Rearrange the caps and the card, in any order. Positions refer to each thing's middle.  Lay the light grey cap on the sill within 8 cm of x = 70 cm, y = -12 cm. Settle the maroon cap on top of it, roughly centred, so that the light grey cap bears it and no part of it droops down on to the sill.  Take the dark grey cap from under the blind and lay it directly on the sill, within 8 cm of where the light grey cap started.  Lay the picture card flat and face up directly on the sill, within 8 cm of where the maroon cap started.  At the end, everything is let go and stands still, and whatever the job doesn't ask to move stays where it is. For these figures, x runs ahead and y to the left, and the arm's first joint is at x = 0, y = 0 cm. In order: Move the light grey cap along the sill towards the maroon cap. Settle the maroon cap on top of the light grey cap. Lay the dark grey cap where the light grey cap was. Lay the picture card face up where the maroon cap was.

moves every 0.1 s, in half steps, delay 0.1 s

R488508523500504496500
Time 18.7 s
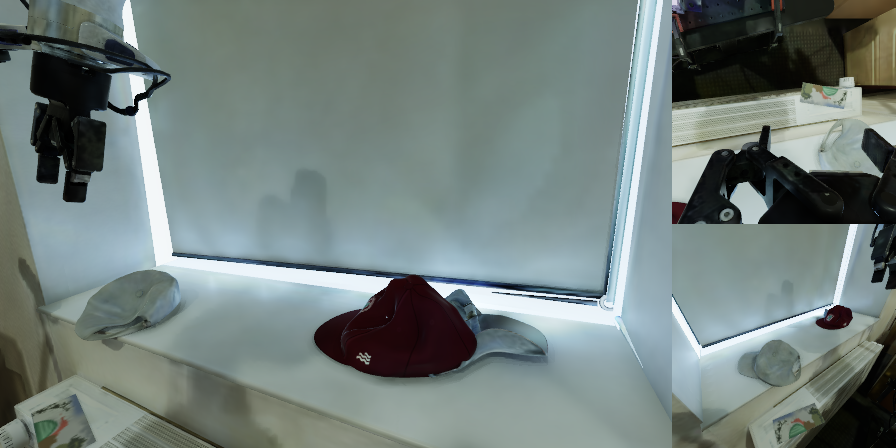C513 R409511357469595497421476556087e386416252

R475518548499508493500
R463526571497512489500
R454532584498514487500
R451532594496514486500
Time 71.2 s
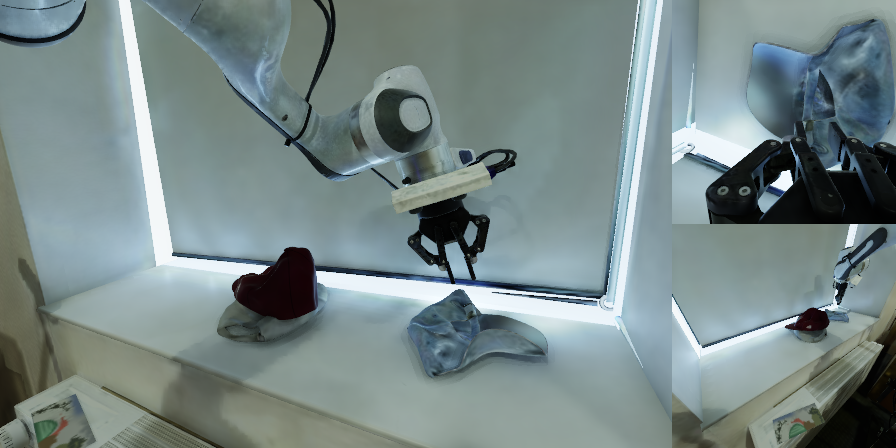C513 R553556383530595492408531525028e443459317

R497496496
R495498497
R493498496
R493498496
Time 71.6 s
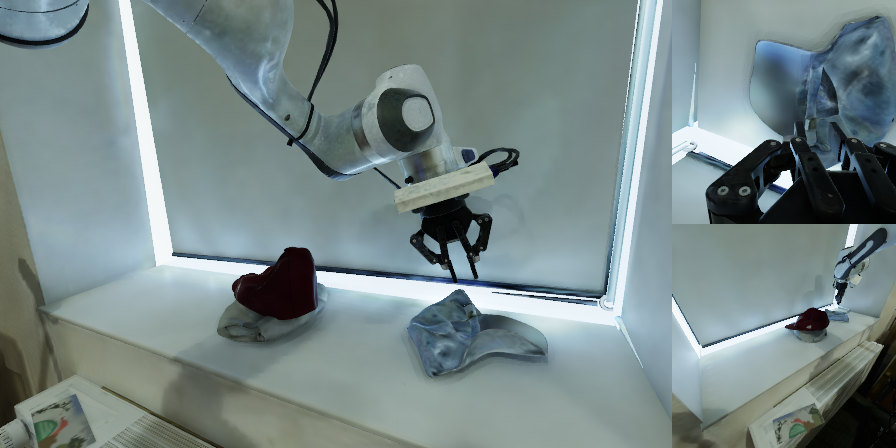C513 R553556383530595492408531525028e444459317

R493498496
R493498496
R493498496
R495498497
R496498495
R496498498
R496496498
R496496498
R496496498
R496498498
R496500498
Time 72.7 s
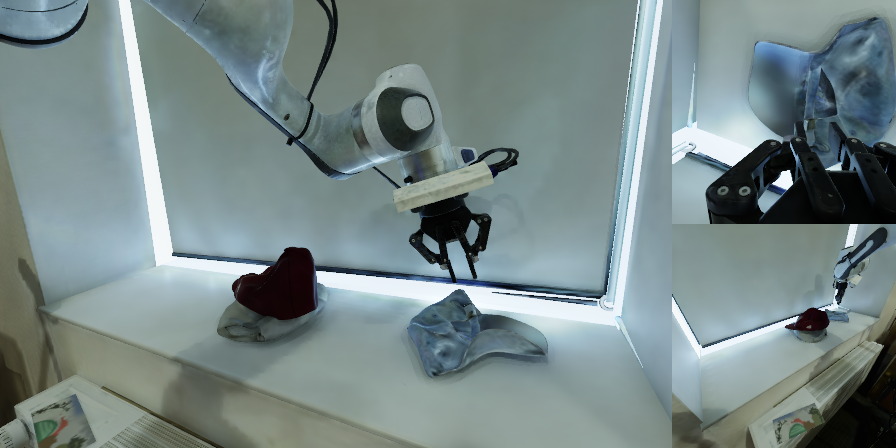C513 R553556383530595492408531525028e444459317

R496500498
hold
hold
hold
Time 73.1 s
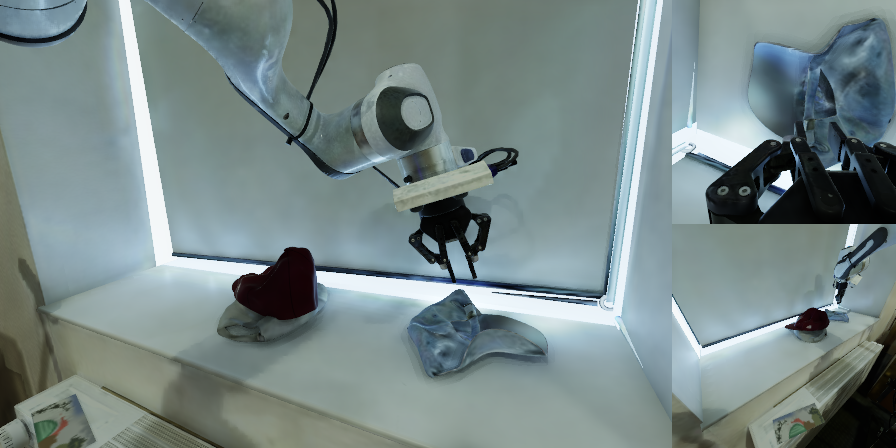C513 R553556383529595492408530525028e443459316

hold
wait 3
R508520497
R514538496
R523566494
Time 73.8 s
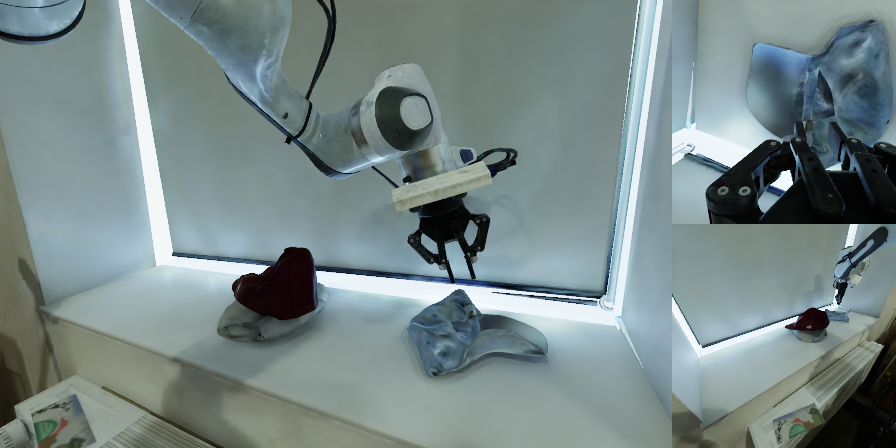C513 R552556383529595492408530525028e444459316

R534584495
R537578499
R541574504503500495500
R543564509503500495500
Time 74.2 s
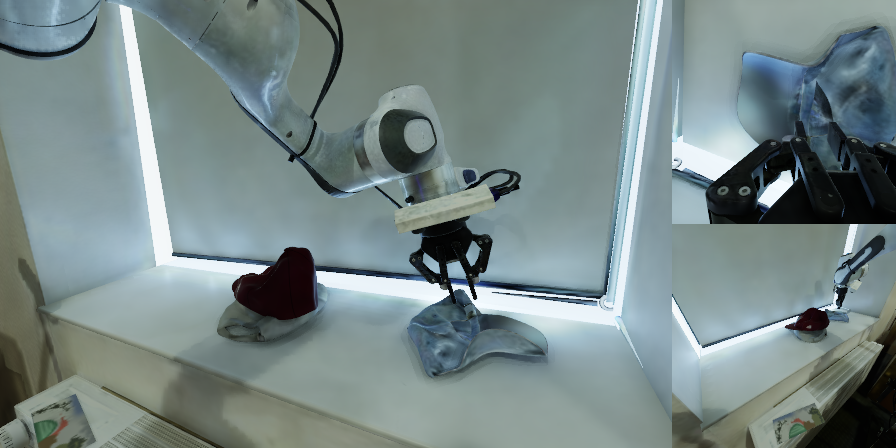C513 R552566380528596490408529525028e445463317

R544556512505500496500
R543550513505502496500
R540544514505502496500
R539540516505500496500
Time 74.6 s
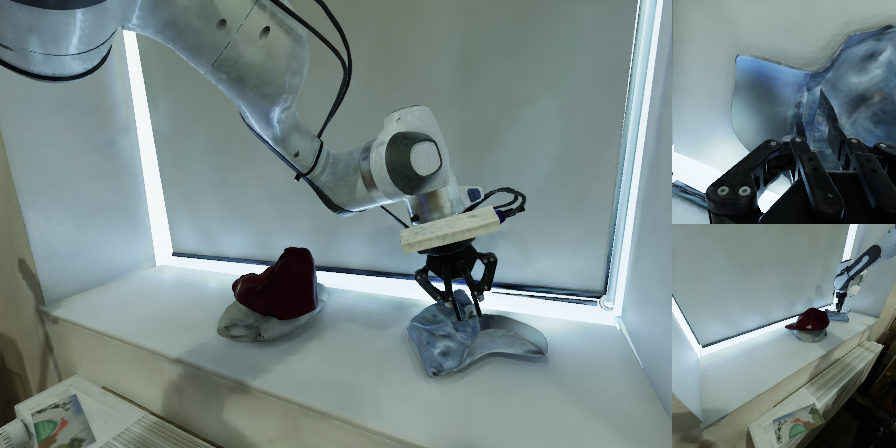C513 R554573379528596490408530525028e447467318

R536536517505500494500
R535534516505500494500
R534532513505500496500
R534532513505502496500
